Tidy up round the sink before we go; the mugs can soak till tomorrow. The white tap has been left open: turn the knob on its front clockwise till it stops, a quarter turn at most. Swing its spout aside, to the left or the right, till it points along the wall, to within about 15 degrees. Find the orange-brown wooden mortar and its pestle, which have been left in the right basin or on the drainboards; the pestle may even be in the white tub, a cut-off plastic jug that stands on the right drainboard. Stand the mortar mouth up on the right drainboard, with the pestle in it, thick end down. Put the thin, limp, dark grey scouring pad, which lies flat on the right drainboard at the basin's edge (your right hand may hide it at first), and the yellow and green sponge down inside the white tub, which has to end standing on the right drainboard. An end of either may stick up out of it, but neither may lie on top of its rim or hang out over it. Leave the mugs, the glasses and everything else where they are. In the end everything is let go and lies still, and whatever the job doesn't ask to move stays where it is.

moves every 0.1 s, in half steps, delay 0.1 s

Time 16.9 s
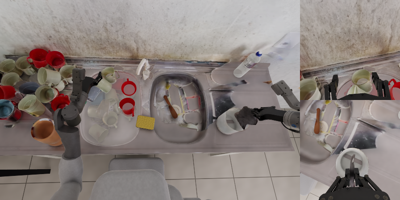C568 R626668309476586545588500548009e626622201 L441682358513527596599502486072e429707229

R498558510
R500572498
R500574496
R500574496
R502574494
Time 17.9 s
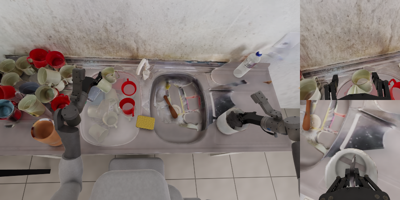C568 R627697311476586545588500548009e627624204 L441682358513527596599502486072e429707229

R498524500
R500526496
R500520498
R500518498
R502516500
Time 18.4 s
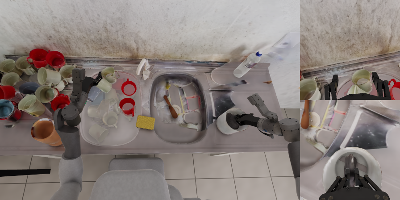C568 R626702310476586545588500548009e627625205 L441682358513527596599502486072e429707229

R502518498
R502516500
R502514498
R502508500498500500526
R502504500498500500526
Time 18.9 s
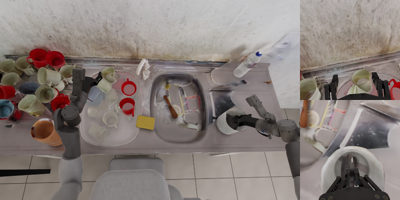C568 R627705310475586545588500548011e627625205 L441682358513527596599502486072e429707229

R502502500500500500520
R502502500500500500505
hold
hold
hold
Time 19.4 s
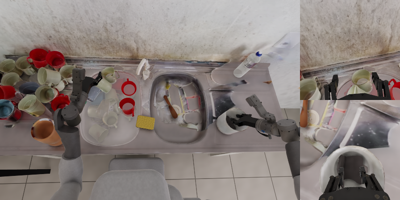C568 R627706310475586544588500548034e627625205 L441682358513527596599502486072e429707229

hold
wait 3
R498454500
R498408500
R472414505504492498500
R446452505502484500500
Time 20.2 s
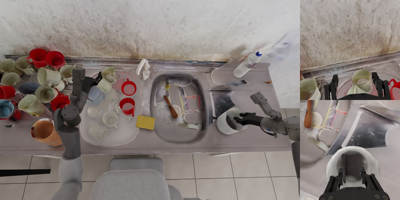C568 R626696310475587543587501549034e627624204 L441682358513527596599502486072e429707229

R428492499500478500500
R428512501500478500500
R424522498498478500500
R450516496498486500500
R450516496500486502538
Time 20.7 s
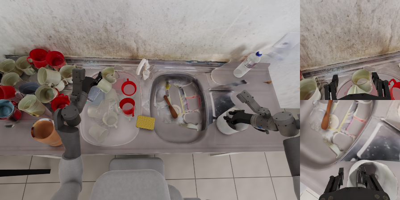C568 R610695309468587538578501562034e627625205 L441682358513527596599502486072e429707229

R440520497500482502538
R424524494498478502526
R450516496500486502508
R450514496502486502500
R438520495500482502500
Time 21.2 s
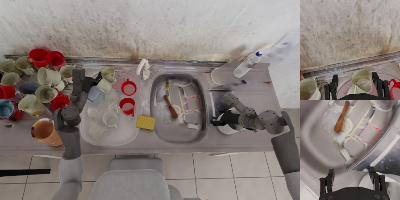C568 R597699309463586534569502572071e627627209 L441682358513527596599502486072e429707229

R424524494500478504500
R448514494500486502500
R450514494500486502500
R438518495502482504500
R424520494502480506500
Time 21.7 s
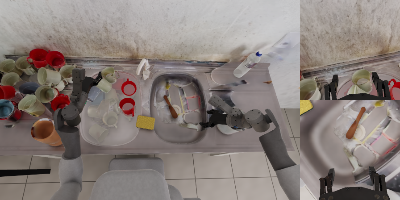C568 R583704308456585528558503582072e628630213 L441682358513527596599502486072e429707229

R450514494500488504500
R448514494500486504500
R438516495502482506500
R422518492502480508500
R452512494502488504500
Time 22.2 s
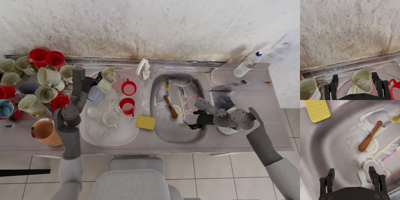C568 R567708307449583523545504589072e628635219 L441682358513527596599502486072e429707229

R450512494502488506500
R438514495504484508500
R421516490504482508500
R448510492502488506500
R448510492502488508500
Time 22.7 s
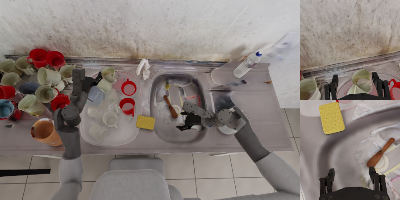C568 R553711306442579519534503594072e627640225 L441682358513527596599502486072e429707229

R438512493504486510500
R430514491504484510500
R450510492502488506500e493534518
R458506494502490506500e493532512
R460506494502492508500
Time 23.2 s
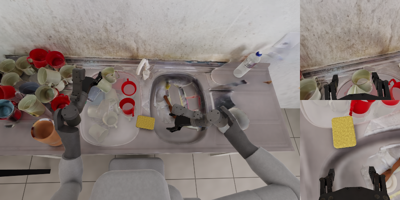C568 R539713305435575514523502597072e626646230 L441682358513527596599502486072e429707229

R464506494502494506500
R472504497502494504500
R476504495500494504500
R480504497500496504500
R486502499
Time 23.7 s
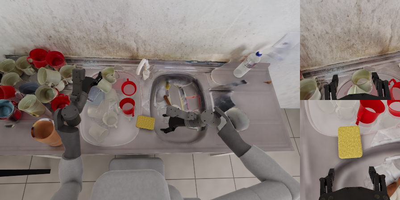C568 R531715304431572511518501598072e624651233 L441682358513527596599502486072e429707229

R486502499502498502500
R486502499502496502500
R484502497
R488502499500498502500
R494500500
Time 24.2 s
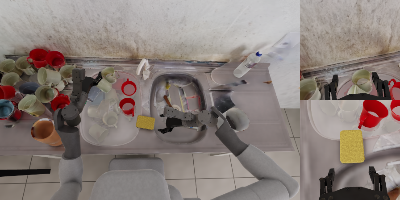C568 R528715303430571511515501599072e623653235 L441682358513527596599502486072e429707229

hold
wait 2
R486522505
R476538507
R480534501
R484526503
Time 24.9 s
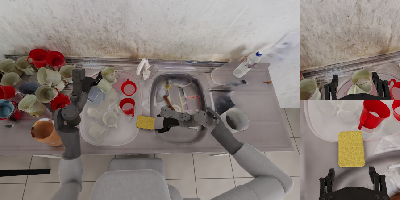C568 R525720304430570511515500599072e622656237 L441682358513527596599502486072e429707229

R484526505
R486518501
R490514498
R490514500
R490516500
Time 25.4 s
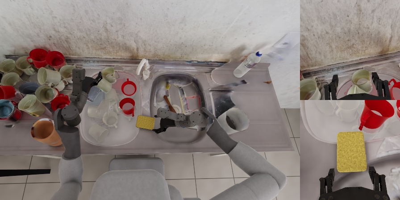C568 R522724305430570511515500599072e620659239 L441682358513527596599502486072e429707229

R494510500
R494508500
R494510500
R492512500
R492512500
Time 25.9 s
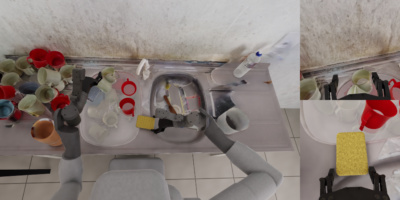C568 R520727305430570511515500599072e619661240 L441682358513527596599502486072e429707229

R494508500
R498504498500500500485
R500502500500500500485
R500500498500500500490
hold
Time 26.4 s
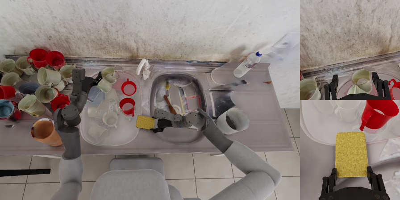C568 R519728305430570511515500599060e618662241 L441682358513527596599502486072e429707229

hold
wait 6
R500462500
R502426500
R514408509510494500500
R531416511518488497500
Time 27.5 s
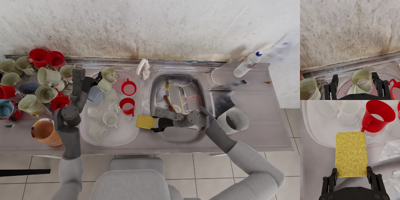C568 R520720304430571510515501599060e620658239 L441682358513527596599502486072e429707229

R551426512526484493500
R563432511531480489500
R569436511531480489500
R569436511531480489500
R571442511531480487500
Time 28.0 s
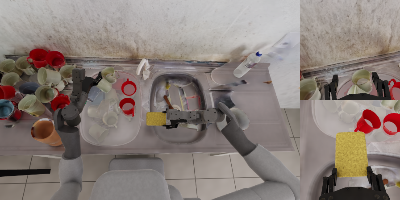C568 R534703306433573515497477597060e625647232 L441682358513527596599502486072e429707229

R570444509529480485500
R570450507527480483500
R572452509527478483500
R572458509525480481500
R573462511523482481500
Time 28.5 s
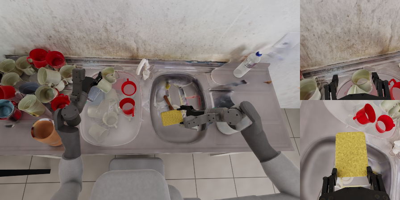C568 R552691307441578520473457586060e628638223 L441682358513527596599502486072e429707229

R546474506515488487500
R548476508513490485500
R560474505517484481500
R548478508515490485500
R550482506513490483500
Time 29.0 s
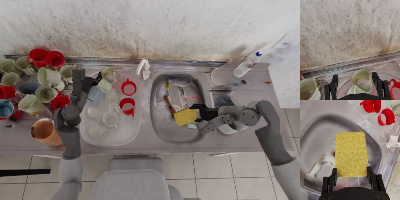C568 R566685307449583525455450574060e628633218 L441682358513527596599502486072e429707229

R562480503515484479500
R550480508511490485500
R552484508511492483500
R564484505515486475500
R550486504511490481500
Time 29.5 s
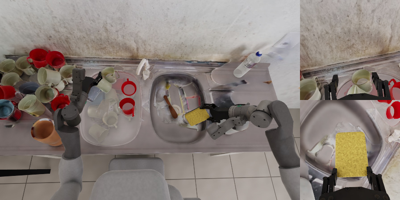C568 R579682308461587528438452563059e628631214 L441682358513527596599502486072e429707229

R550486506509492482500e497478488
R566488505511488475500e497472484
R554496501507492480500
R552496502507494482500
R566490501509490476500
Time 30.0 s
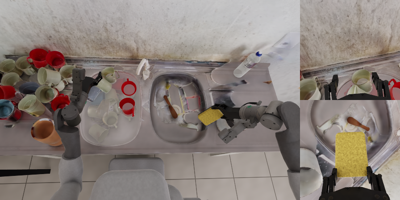C568 R593680308475591533425460552059e628626210 L441682358513527596599502486072e429707229

R556490501507494480500
R556492503505494480500
R568492501507492474500
R556492501505496478500e493474484
R554492499503496478500e493474486
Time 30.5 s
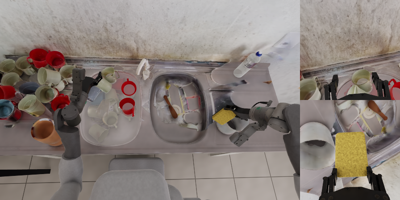C568 R608678309492592537414474545059e627623207 L441682358513527596599502486072e429707229

R562496497503494476500
R558494497503496480500
R532496498502498490500
R526496501502498490500
R532496500503498488500
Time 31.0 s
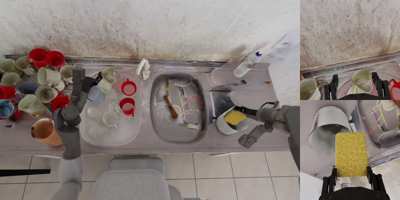C568 R620677308506592539409488541059e626620205 L441682358513527596599502486072e429707229

R530496501504500490500
R522496499502500492500
R516496499502498492500
R514496499502498494500
R514498499500498494500
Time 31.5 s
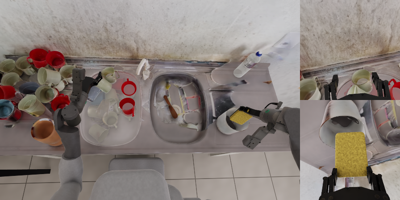C568 R626677308513590541408495540059e626619203 L441682358513527596599502486072e429707229

R516498499
R514498501502500496500
R512496501502500496500
R506496500
hold
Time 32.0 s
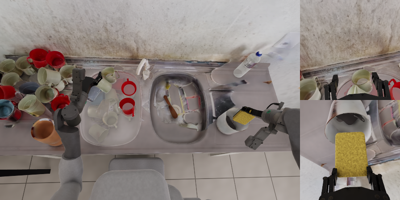C568 R629676308516590541408499539059e625619203 L441682358513527596599502486072e429707229

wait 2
R500528502
R498558502
R494552496
R496550496
R498558500
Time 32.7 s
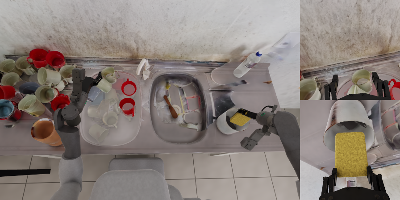C568 R630685308517589542408499539060e626620203 L441682358513527596599502486072e429707229

R498566496
R496558496
R496548498
R496528498
R496524498
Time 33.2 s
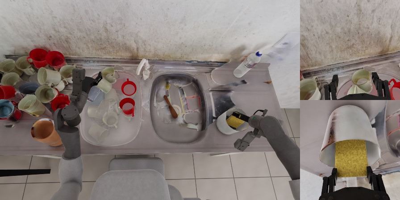C568 R630697308517589542408499539060e626621204 L441682358513527596599502486072e429707229

R498524500
R496526498
R498520498
R496520498
R496520496
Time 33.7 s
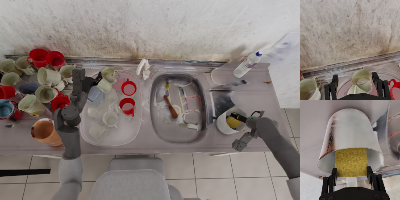C568 R630701309517589542408499539060e626621205 L441682358513527596599502486072e429707229

R496522494
R496524494
R494520494
R494516494496500502513
R492514492496498502513
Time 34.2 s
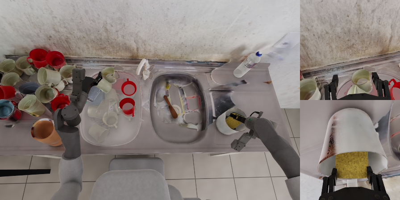C568 R630704309518589543408499539062e626621205 L441682358513527596599502486072e429707229

R494510494498498502508
R498504498
hold
hold
hold
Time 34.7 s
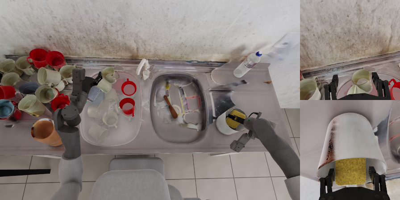C568 R629705308516589542408499538072e626621205 L441682358513527596599502486072e429707229

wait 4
R500480500 L530500499502510498500
R500460500 L562500497504522498500
R504444504 L574504497502526498500
R504464504 L544506498500516500500
R504462504 L544500500502516500478
R502452502 L562500499504522498478
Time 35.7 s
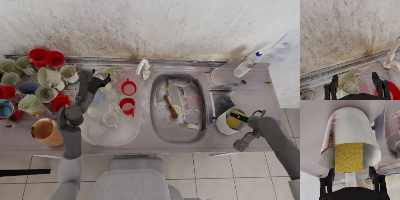C568 R629698308516590541408499538072e626620204 L454682357528524593596501471069e427707229

R504442506 L572502499504526498486
R506464504 L572502497504526498500
R506486502 L572500497504526498500
R504496500 L568502497502526498500
R502496502 L566502497502528500500
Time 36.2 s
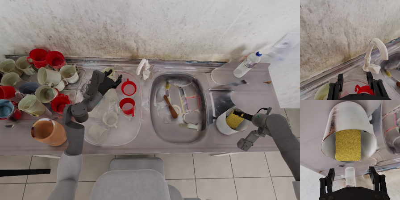C568 R629690308516590542408499538072e626620203 L472682356549520585586500450051e425706232

R502496502 L568500495504528500500
R502498502 L558500495504524498500
L556504503502520498500
L553506510502518500500
L549502510502516500500
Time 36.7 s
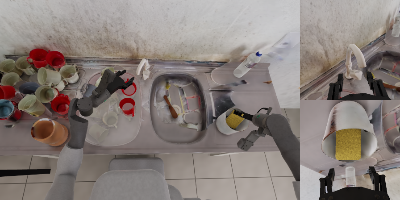C568 R629690308516589542408499538072e626620203 L488682356567517572573500432051e423703238

L535504514500508500500
L527504519
L521502517
L517502515
L515502513
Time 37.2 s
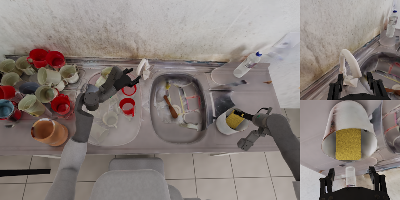C568 R629690308516589542408499538072e626620203 L496684359571517569570500428051e426702243

Re502512500 L513502511
Re502512500 L512500509
L510500510
L512500509
L508500506
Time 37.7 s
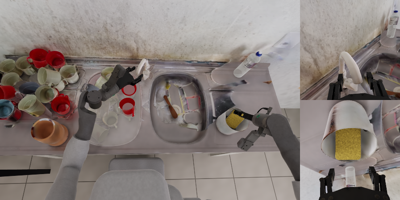C568 R629690308516589542408499538072e626621203 L498684362571517569570500428051e428701245

L504500502
hold
hold
hold
hold
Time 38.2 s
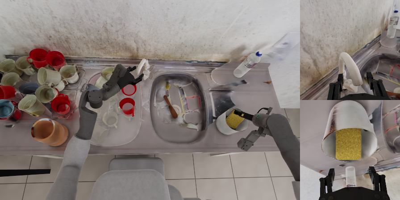C568 R629690308516589542408499538072e626621203 L499684362571517569570500428051e428701246

L477500517
L454500534500498500500
L438500545500494500500
L442498545500494500500
L446498551500494500500
L449498556500494500500
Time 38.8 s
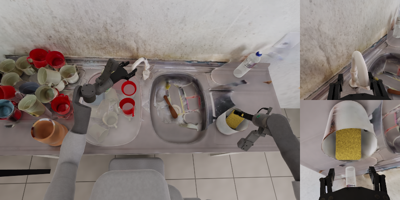C568 R629690308516589542408499538072e626621203 L489684371569517570571500430051e425698250

L470498535
L478498533500496500500
L480498537500496500500
L480496539
L489496523
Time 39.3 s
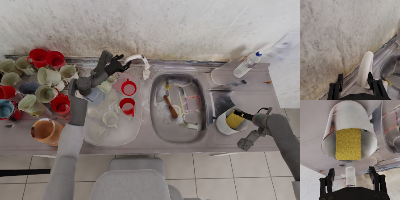C568 R629690308516589542408499538072e626621203 L482684381567517572574500432051e425693256

L493496518502498500500
L495498520
L495498522500498500500
L497498518
L497498514
